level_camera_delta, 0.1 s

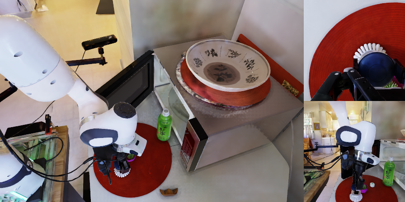R -137 786 340, -16 98 -8, -45 0 89, 59. Camera 851, 0 74 67, 100 0 0

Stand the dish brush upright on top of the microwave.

R499499500500500500460
